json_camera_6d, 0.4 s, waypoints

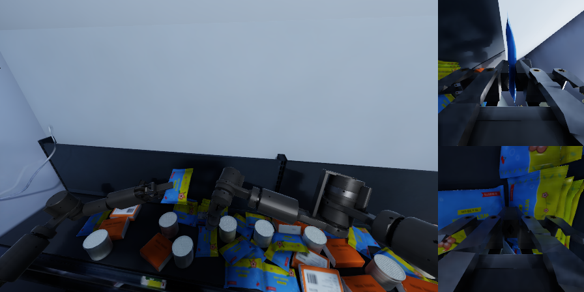R -46 352 685, -16 60 78, 12 -77 62, 0. L -181 152 550, 97 -25 4, -11 -56 -82, 8. Base. Camera 653, 1 -90 -44
{"right": {"position": [-0.046, 0.352, 0.685], "rotation": [-0.980, -0.192, -0.050, 0.119, -0.773, 0.623], "gripper": 0.000}, "left": {"position": [-0.181, 0.152, 0.550], "rotation": [-0.231, -0.787, 0.573, -0.113, -0.563, -0.819], "gripper": 0.008}, "base": [0.000, 0.000, 0.000]}

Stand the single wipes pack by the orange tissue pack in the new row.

{"right": {"position": [-0.046, 0.354, 0.685], "rotation": [-0.980, -0.190, -0.051, 0.117, -0.772, 0.625], "gripper": 0.000}, "left": {"position": [-0.175, 0.151, 0.547], "rotation": [-0.256, -0.758, 0.600, -0.141, -0.585, -0.799], "gripper": 0.002}, "base": [0.000, 0.000, 0.000]}
